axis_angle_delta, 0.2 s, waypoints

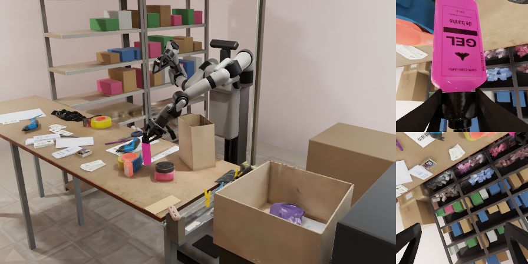R 278 -239 420, 78 2 -63, 27 89 38, 90. L 595 26 174, 59 -31 -74, 41 91 -6, 34. Camera 1629 1280 800, -70 -63 -34, -67 74 0

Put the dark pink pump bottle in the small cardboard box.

left position: 0.5 -0.2 6.2; rotation: -0.11 0.45 0.89 6.1; gripper: 2.4
